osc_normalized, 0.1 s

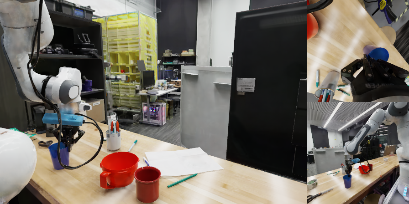R 393 323 82, -6 9 -99, -58 81 11, 4. Camera -38 -386 442, 82 53 -21, 54 -84 -1

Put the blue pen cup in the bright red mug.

[-0.003, -0.005, 0.057, 0.000, 0.000, 0.000, 1.00]
